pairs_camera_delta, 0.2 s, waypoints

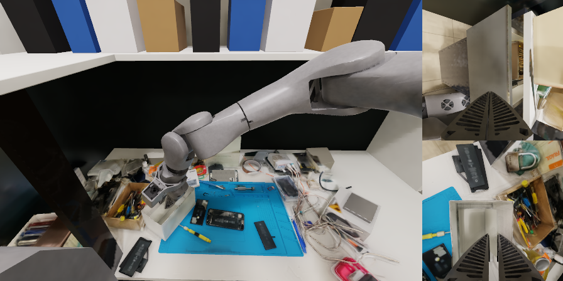R -168 227 615, -31 67 67, -78 -58 22, 16. L -409 479 435, 4 21 98, 3 -98 21, 0. Base. Camera 831, -1 -84 -54

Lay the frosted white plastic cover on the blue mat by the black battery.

R: position x=+0 y=+8 z=+5 rotation rx=+0.0 ry=+0.1 rz=+0.0 grip=-1 | L: position x=+0 y=+0 z=+0 rotation rx=+0.0 ry=-0.1 rz=+0.1 | base forward=+0 left=+0 turn_left=+0.0
